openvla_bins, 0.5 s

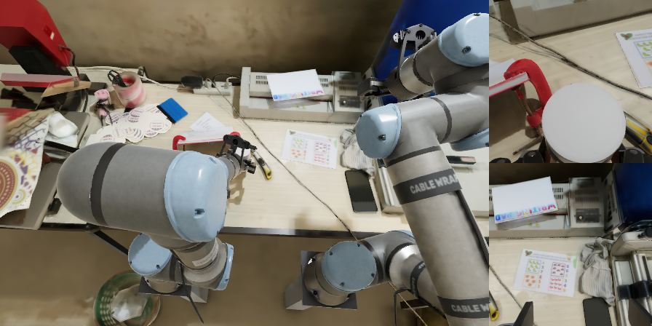R 345 -166 715, 4 4 100, 100 7 -4, 88. L -9 -12 1006, 25 -14 96, 93 32 -19, 56. Camera 948, 0 -51 -86

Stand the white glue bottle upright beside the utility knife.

128 128 128 128 128 128 255 127 139 133 128 128 128 46
